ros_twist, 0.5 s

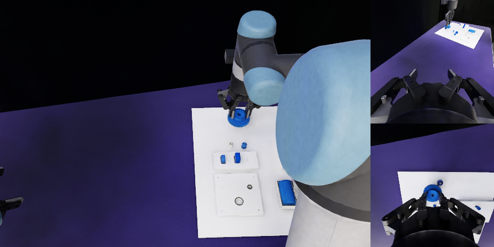R 548 -197 70, 0 0 -100, -15 -99 0, 31. L 398 364 138, 39 -66 -64, -86 -50 0, 85. Camera 7 61 803, 58 -11 -81, -19 -98 0

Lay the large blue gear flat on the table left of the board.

right_twist: {linear: {x: 0.080, y: 0.360, z: -0.012}, angular: {x: 0.00, y: 0.01, z: 0.33}}
right_gripper: {position: 0.021}
left_twist: {linear: {x: 0.000, y: 0.000, z: 0.000}, angular: {x: 0.00, y: 0.00, z: 0.00}}
left_gripper: {position: 0.085}
